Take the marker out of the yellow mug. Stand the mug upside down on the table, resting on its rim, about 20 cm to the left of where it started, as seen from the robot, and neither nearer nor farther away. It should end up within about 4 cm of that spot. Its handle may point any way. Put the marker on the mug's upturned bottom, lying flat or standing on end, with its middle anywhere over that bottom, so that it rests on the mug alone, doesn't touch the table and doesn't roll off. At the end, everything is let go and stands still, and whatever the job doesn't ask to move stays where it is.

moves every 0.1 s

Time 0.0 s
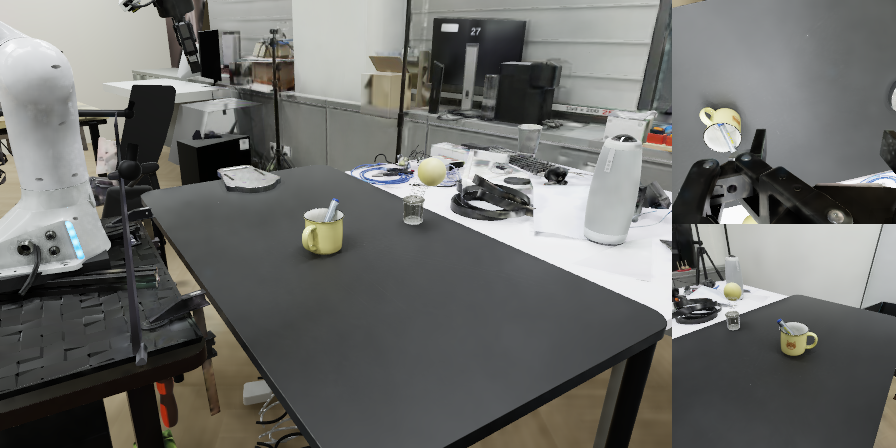C521 R426521533515597518468488594088e325454441

R506504499500499500460
R512508498499497500460
R524517496498494501460
R535523493497492501462
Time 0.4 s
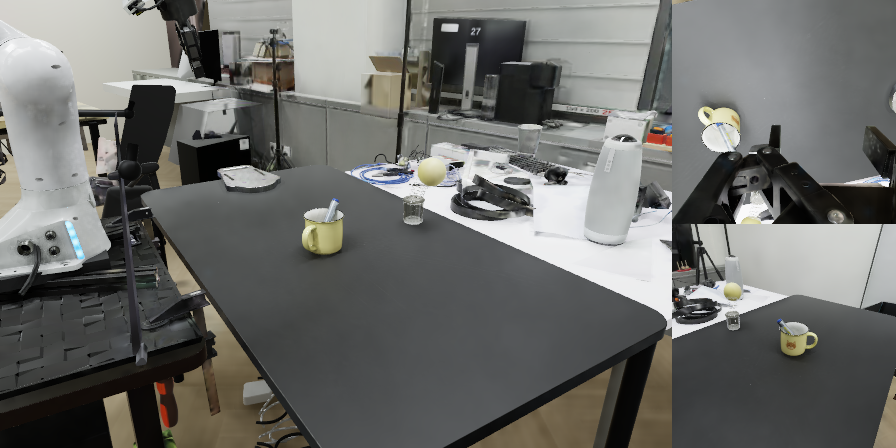C521 R428523533514597517466488593062e328451442

R538525492497492501471
R541527492497491501481
R543528492496490501490
R545528492496490501500
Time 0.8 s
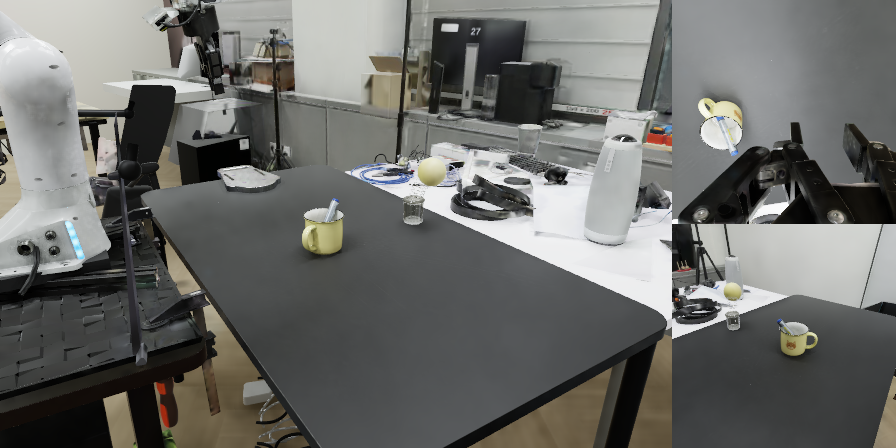C521 R438532531512598516458490590038e336444448

R534519495497492500500
R536518496497492500500
R538518496496491500500
R544521494496490500500
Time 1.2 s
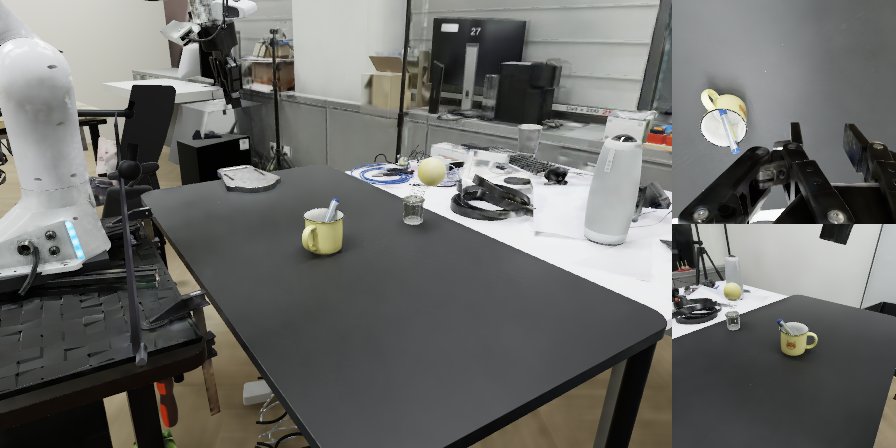C521 R447539529510598514452492587038e346438454

R536516495497492500500
R538519495497491501500
R540521495496490501500
R544524494496489500500
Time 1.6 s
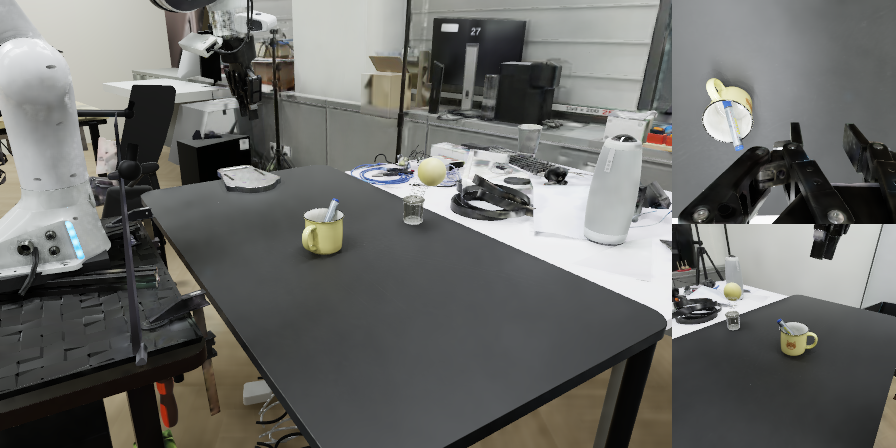C521 R454544528508599513446493584038e356435459

R536518496497492500500
R538521495496492500500
R540522495496490500500
R545525494496489500500
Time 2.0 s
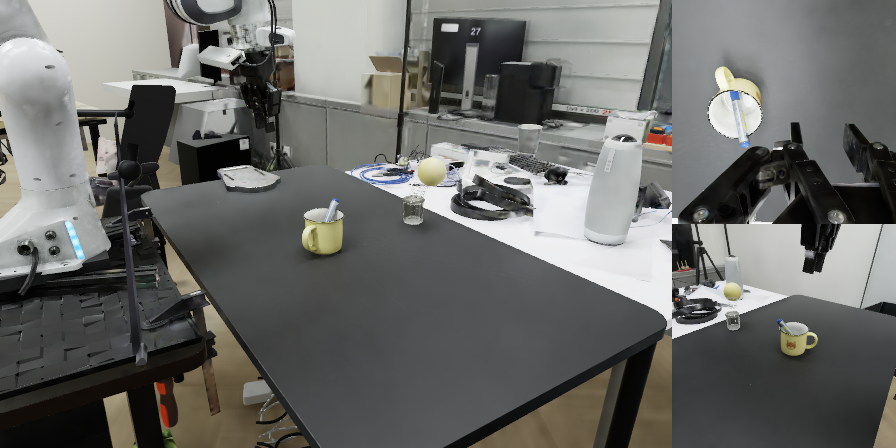C521 R463551527506599511439495579038e367433465

R537519495497492500500
R538522494497491501500
R540524494496490500500
R544527493496488500500
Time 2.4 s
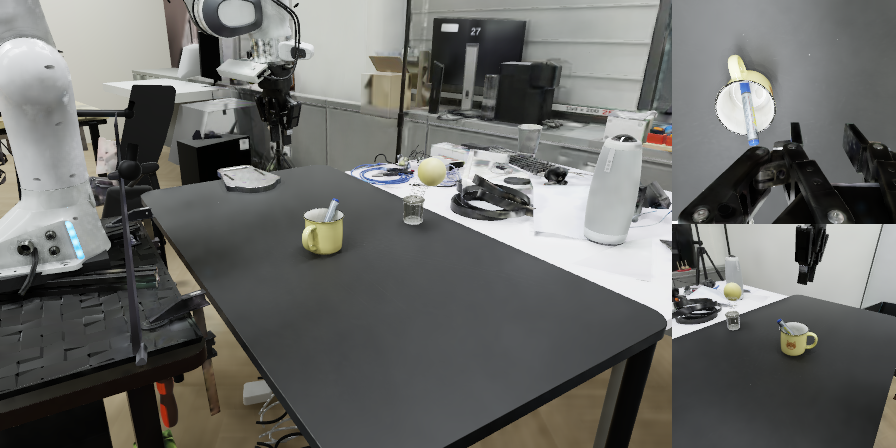C521 R471558525504600509433496574038e379433471

R536520495497491500500
R538523495496491500500
R540524495496490500500
R543527494496488500500
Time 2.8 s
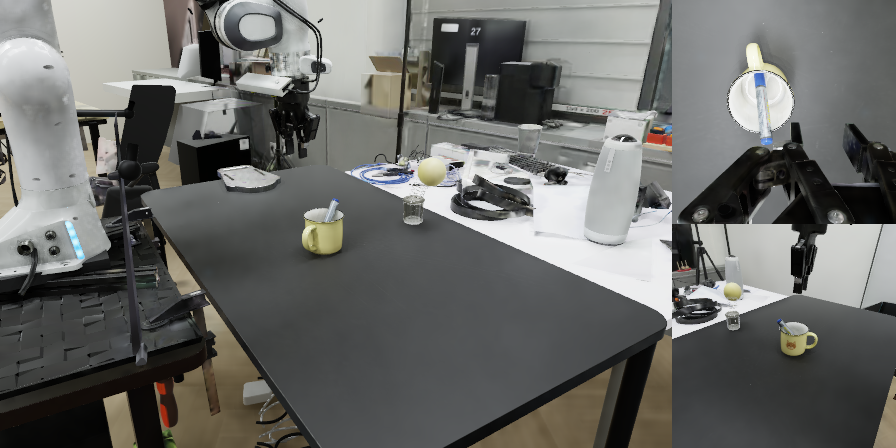C521 R481566524502600505426498567038e391435477

R536521495497491500500
R535521495497491500500
R532519495497492499500
R530517496497492499500
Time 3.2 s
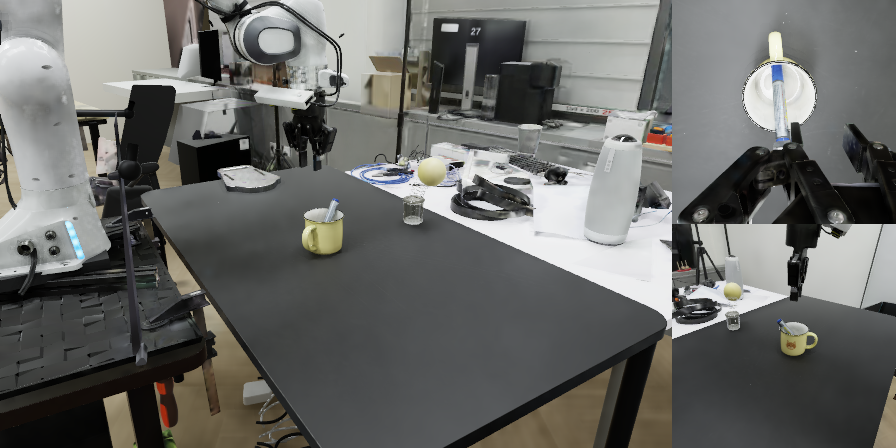C521 R488573523500600503421498562038e400438482

R528515496498493499500
R525512496498493499500
R522509496498494499500
R520506496499495499500
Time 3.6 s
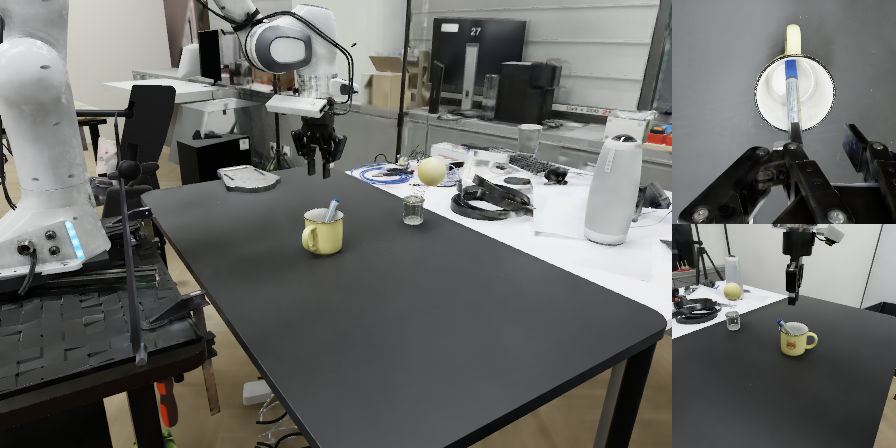C521 R492577522500600501418499558038e405441484

R518505497499496499500
R517505497499496499500
R516505497499496499500
R516505496499496499500
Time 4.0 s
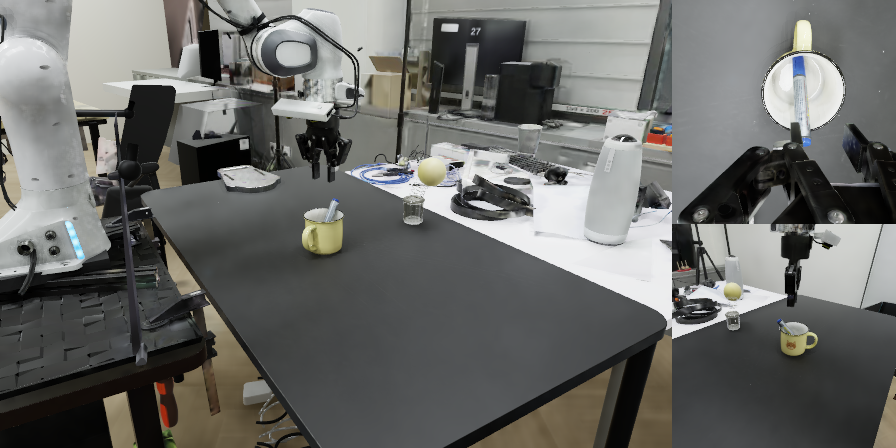C521 R495579522499600501417499556038e408443486

R514503496499496499500
R512501497499497499500
R510499497
R509498498
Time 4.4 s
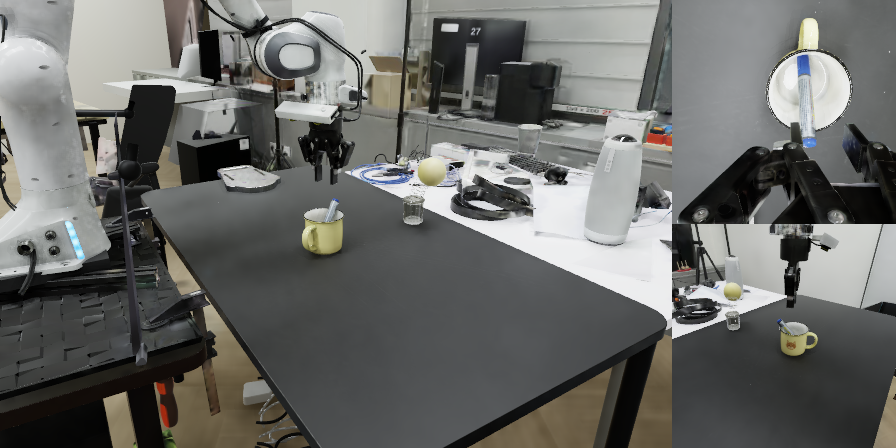C521 R496580522499600500416499555038e409443486

R508498497
R508498497
R506499498
R504499498
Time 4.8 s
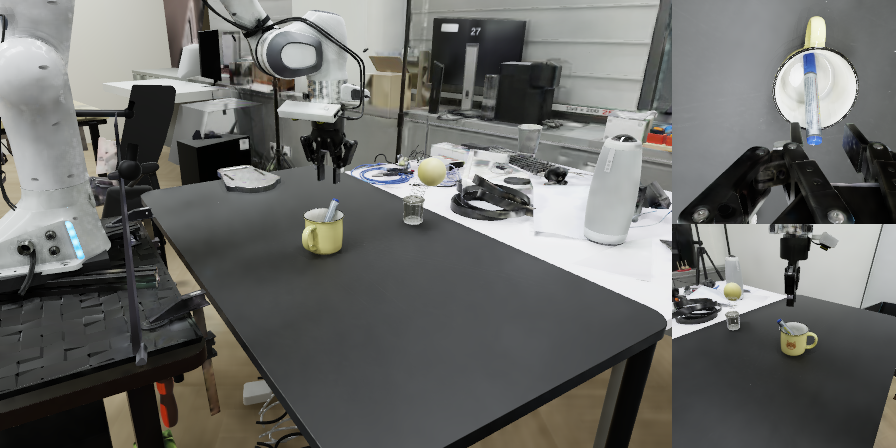C521 R498580521500600500416500554038e410444486

hold
hold
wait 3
R500506504
R501512507
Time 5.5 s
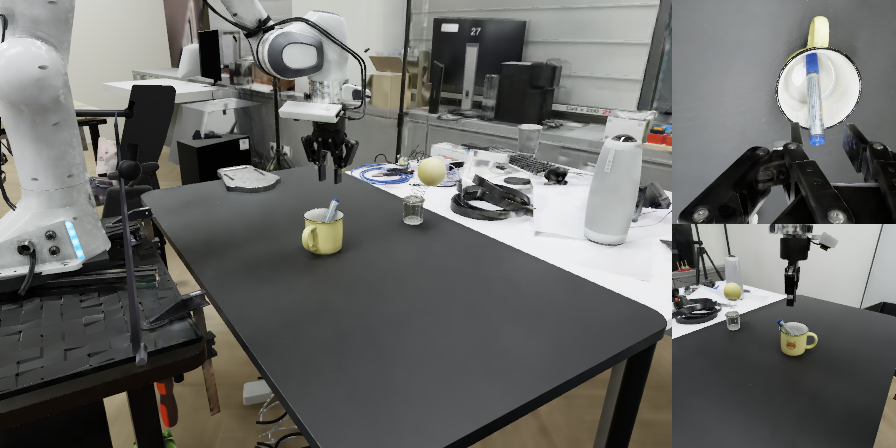C521 R498580521500600499415500553038e411444486

R503523513
R505530517
R506531517
R506529516
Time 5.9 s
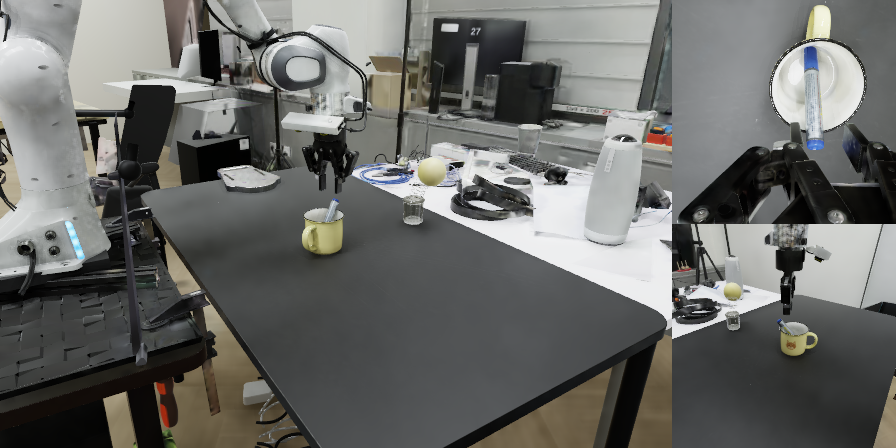C521 R498588524499600499414500551038e415447489

R506525514
R506520512
R505516511501503499500
R504512510501503499500
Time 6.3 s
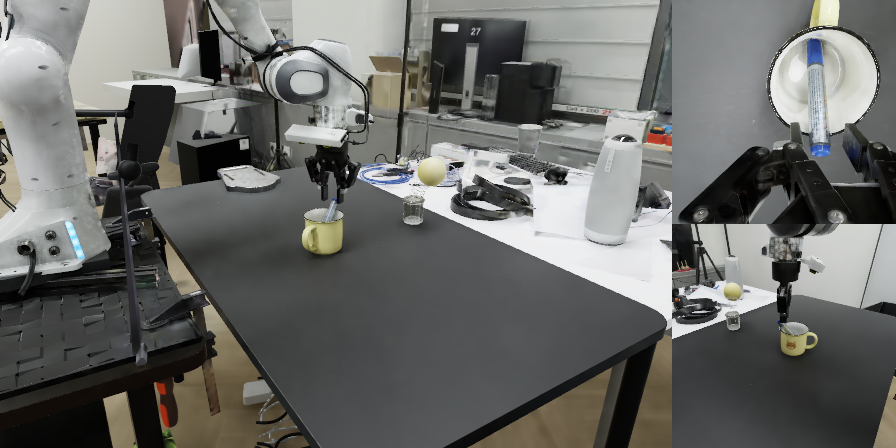C521 R499594526499600499414500551038e419451491

R503509509501503499500
R503508508501503499500
R502509508501503499500
R502510508501503498500
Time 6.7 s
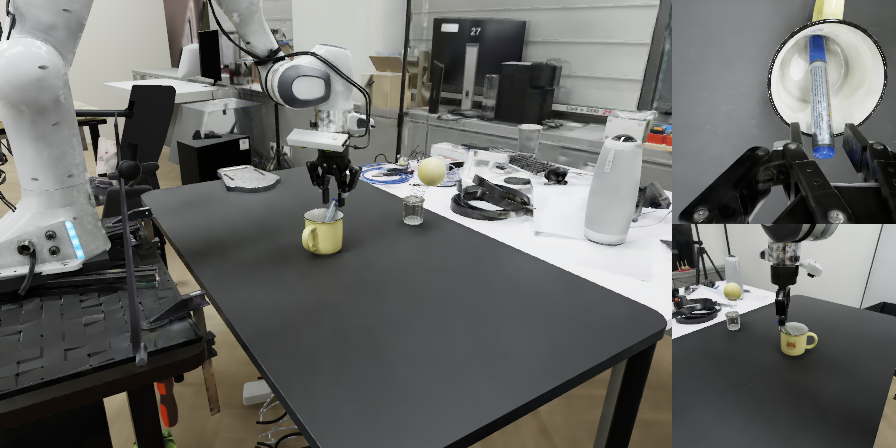C521 R500596526499600499414500551038e421453492

R502509507501503498500
R501506507501503499500
R501503506501503499500
R501501506501503499500
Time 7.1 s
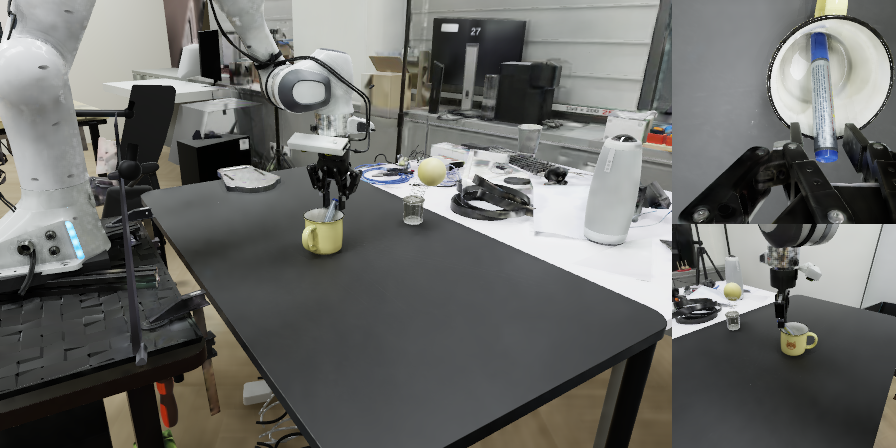C521 R500598527499600499414500551038e422454493

R500500506501503499500
R500500506501503499500
R500501505501503499500
R499501504
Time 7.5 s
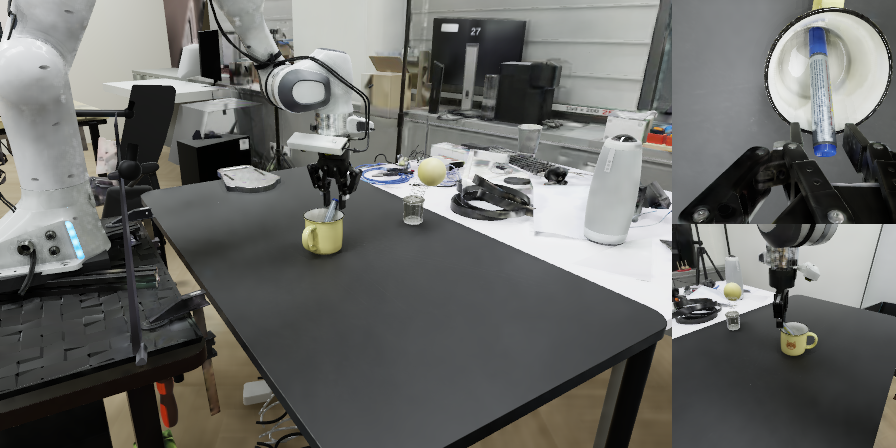C521 R501598528500600499415500552038e422454493

hold
hold
hold
R500500498
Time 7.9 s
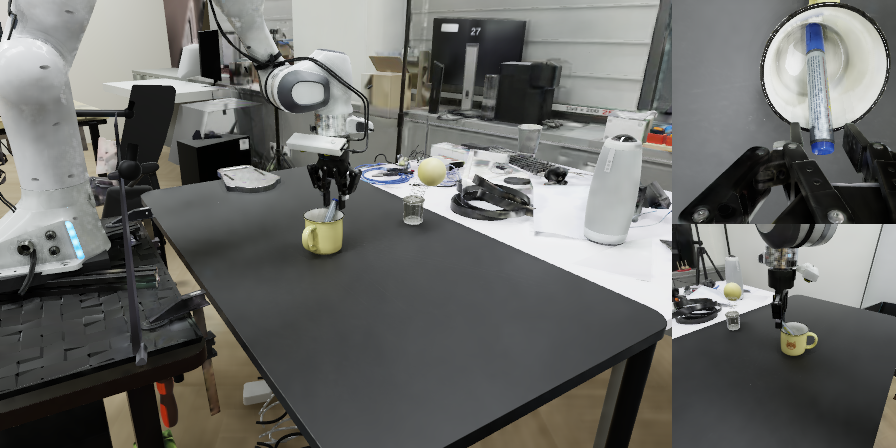C521 R501598529500600500415500553038e422454494

R500499498
R500499498
R499499498
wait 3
R499500499500500500462
R499500499500500500462
R499500499500500500465
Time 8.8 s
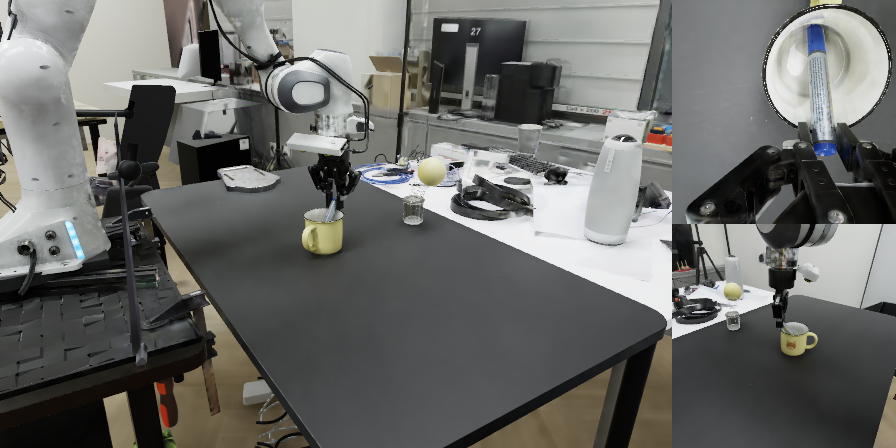C521 R501598528500600500416500553022e422454494

R499500500500500500474
R499499500500500500483
R499499500500500500483
R499499500500500500483
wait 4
R500493502
R502486504499502501490
R506469510498505501490
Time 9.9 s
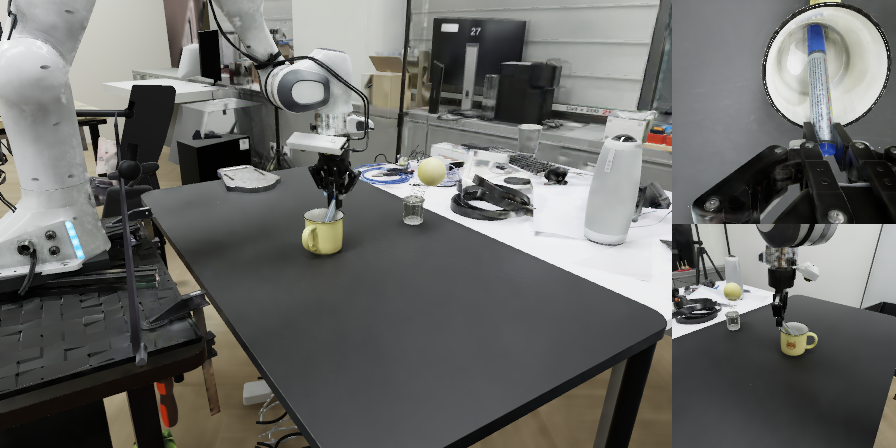C521 R501597529501600500416501554018e421453494

R509454515497508503490
R511444518496511504490
R512439518495514504490
R507449511494517505490
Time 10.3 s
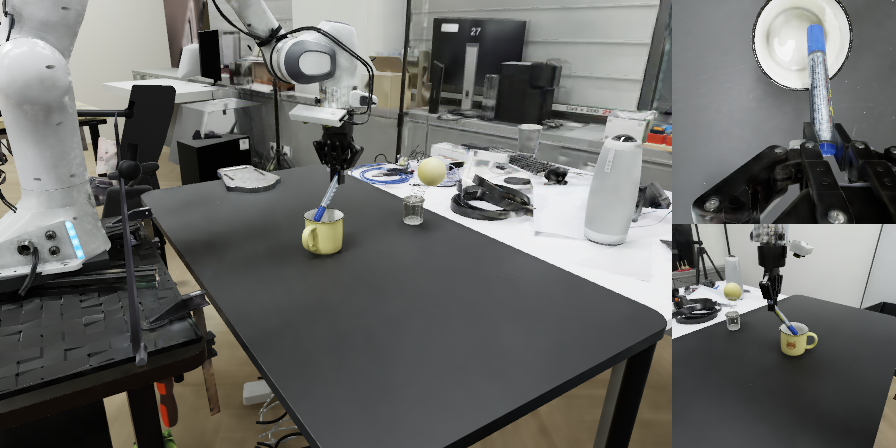C521 R503583535498600499423499563018e416450494

R502460504493520506490
R493473497492522507490
R487481493491524507490
R479487491491525508490
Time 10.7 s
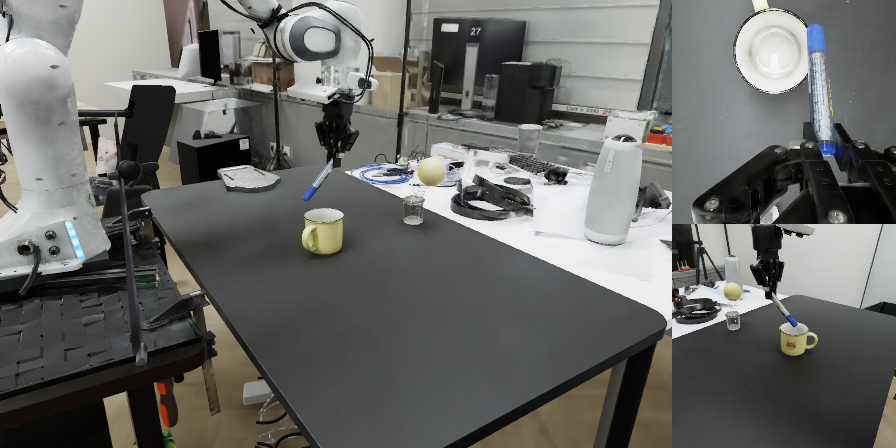C521 R500575536491599495439498579018e413448493

R474488490492525508490
R468490490493525508490
R463492489494526508490
R457495488495526509490
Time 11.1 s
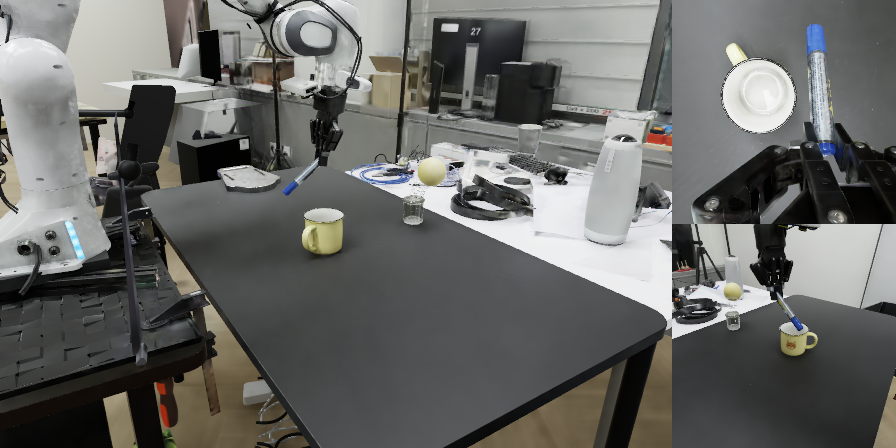C521 R491573534482598493461500592018e410446493

R453496488496526510490
R451498488497526510490
R451500488497527510490
R452502488498527509490
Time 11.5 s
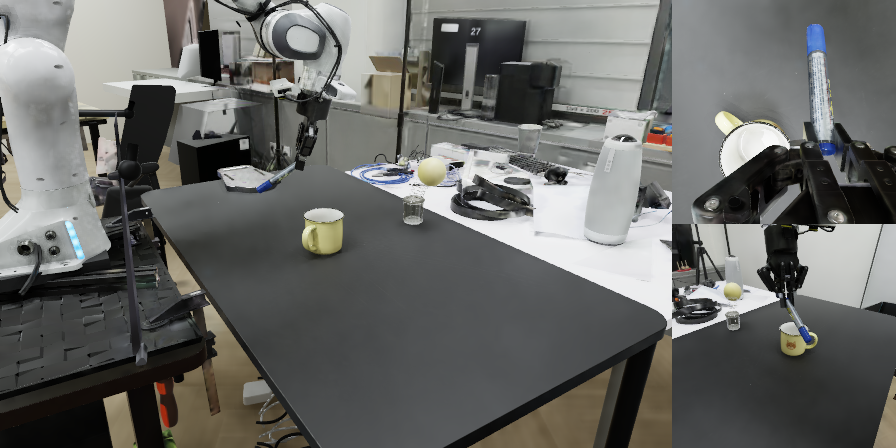C521 R478575532471596497487499599018e407443490

R452504489498526509490
R455506490499526509490
R458508491499526509490
R463511492500526508490
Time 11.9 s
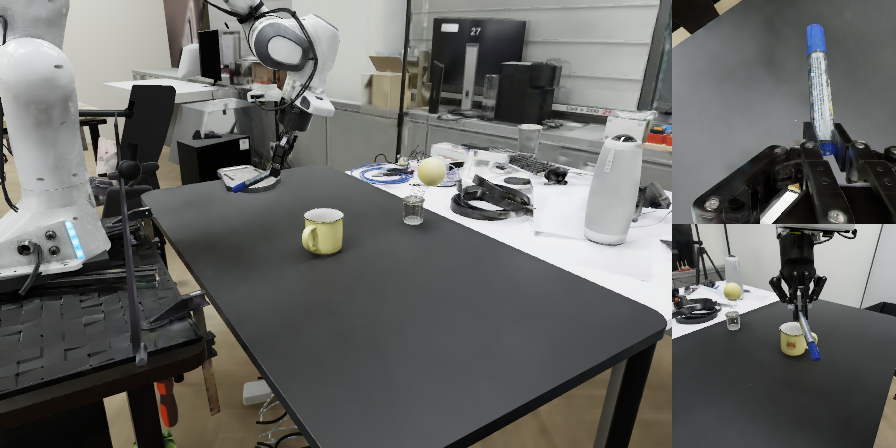C521 R464579529462592505513500599018e404441488

R467514492501527508490
R471517493502527507490
R475519493502527507490
R479521494502527507490
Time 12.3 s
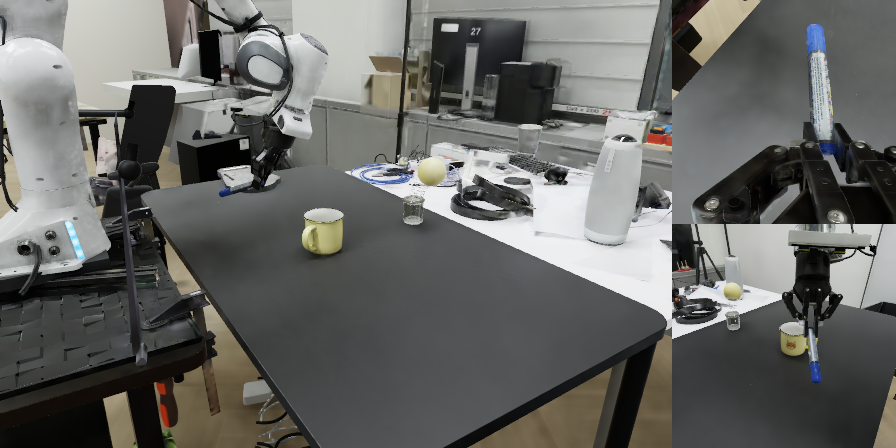C521 R454585528457588518539500592018e404441486

R482523495502526507490
R487526496503526507490
R490530497503526507490
R494535498504526507490
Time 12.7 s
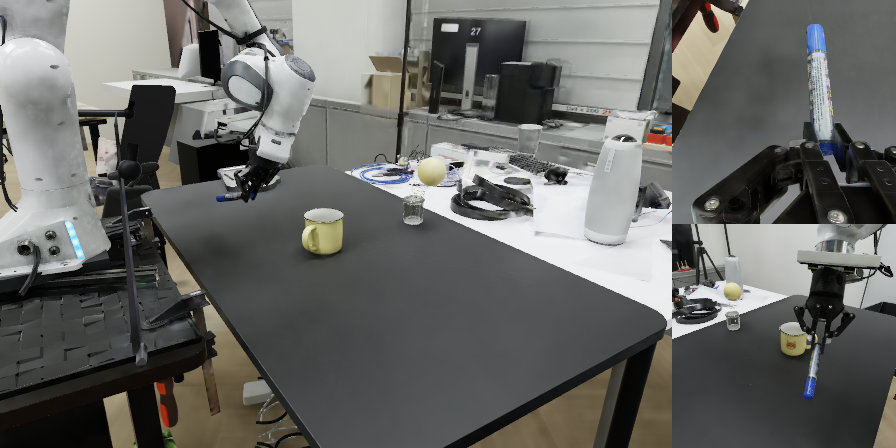C521 R449592527458584534563500578018e406442486

R497539499505525507490
R500542500506524506490
R502542501506522505490
R504533502505515504490
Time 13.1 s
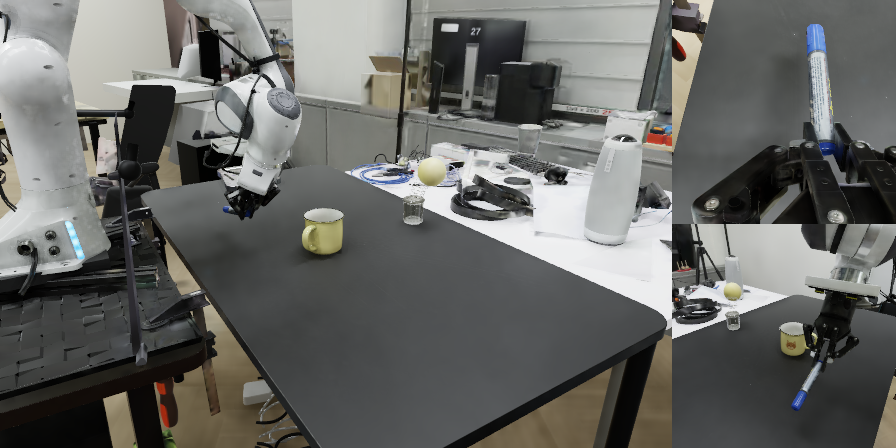C521 R447603526464580548581501559018e413446489

R505529503504510503490
R507524505504508502490
R510522507504506501490
R511520507503505500490
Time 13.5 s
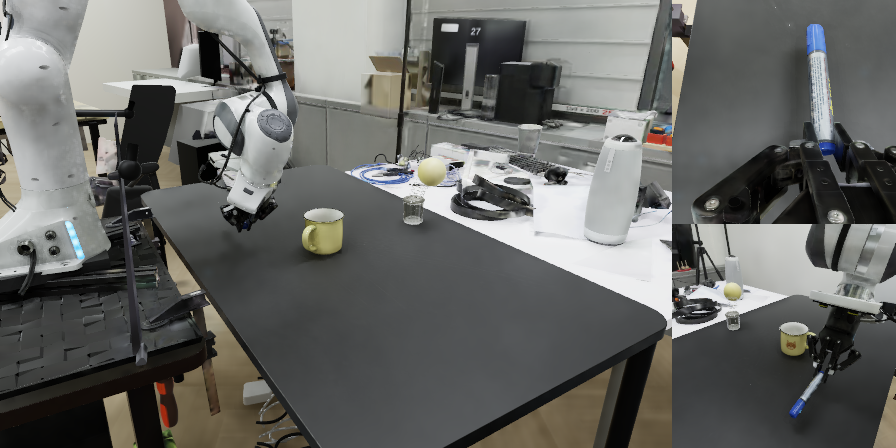C521 R445609525467578553586502551018e418450490

R511518507503504500490
R511514507503503500490
R511513508503502500490
R511513507
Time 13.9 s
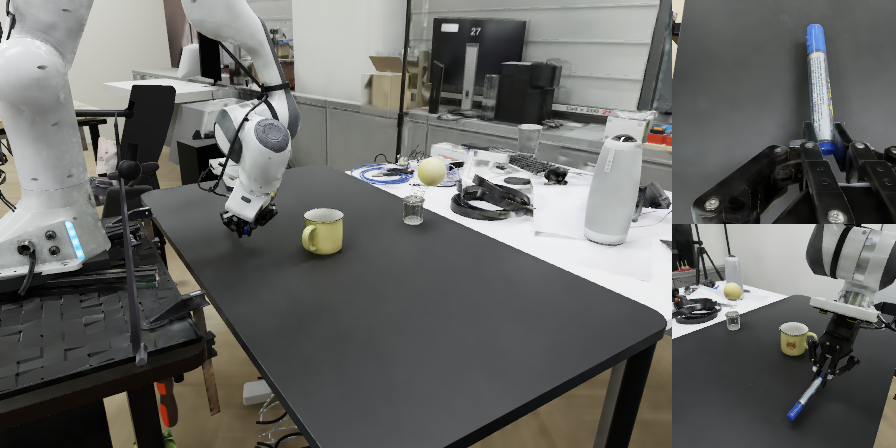C521 R446613525469578555588502548018e422453491

R510513507
R510514507
R510512507
R510509507
